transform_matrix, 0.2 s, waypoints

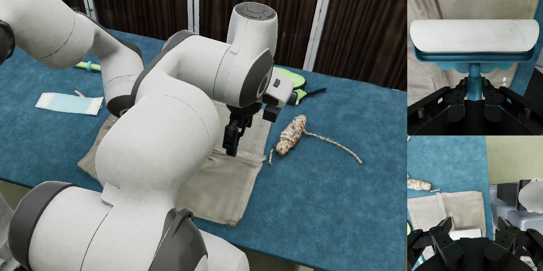R 320 -250 303, -5 1 -100, -100 2 5, 85. L 359 18 83, 0 28 -96, -100 -5 -2, 25. Camera -307 -431 1131, 57 24 -78, 39 -92 0
right matrix: -0.017 -0.999 -0.047 0.320 -1.000 0.017 0.008 -0.250 -0.007 0.047 -0.999 0.303; gripper: 0.085
left matrix: 0.049 -0.999 0.003 0.359 -0.958 -0.046 0.284 0.018 -0.284 -0.017 -0.959 0.083; gripper: 0.025

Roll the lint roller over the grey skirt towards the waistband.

left matrix: 0.063 -0.998 -0.010 0.352 -0.966 -0.063 0.252 0.013 -0.252 -0.006 -0.968 0.080; gripper: 0.000
